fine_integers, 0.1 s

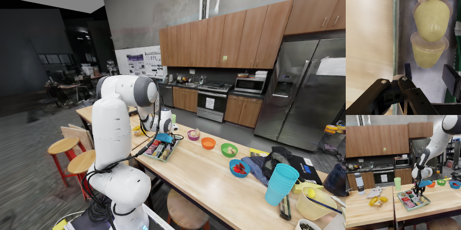R 476 116 36, 0 0 -100, -12 99 0, 45. Camera -127 -335 701, 75 49 -44, 52 -85 -5
47587,11632,3619,-1904,31327,54,4496

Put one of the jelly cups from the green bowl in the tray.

48147,10189,10618,-1858,31406,95,4522
